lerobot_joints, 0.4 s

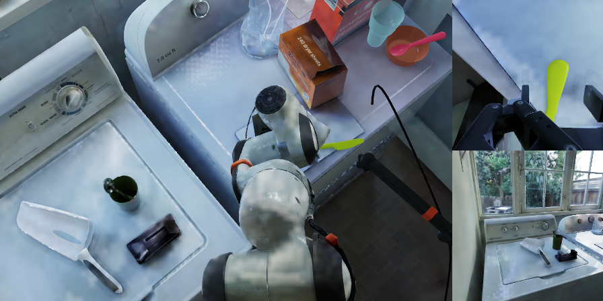R joints -17 35 -30 -110 -12 143 93, 410 -498 28, -24 -32 -92, 81 -59 -1, 59. Camera 216 -5 1295, 25 -24 -94, -68 -73 0
{"j1.pos": -16.8, "j2.pos": 35.2, "j3.pos": -29.5, "j4.pos": -109.7, "j5.pos": -11.6, "j6.pos": 142.7, "j7.pos": 93.1, "grip.pos": 70}

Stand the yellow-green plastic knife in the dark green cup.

{"j1.pos": -18.0, "j2.pos": 35.7, "j3.pos": -28.3, "j4.pos": -109.2, "j5.pos": -10.0, "j6.pos": 142.9, "j7.pos": 92.2, "grip.pos": 70}
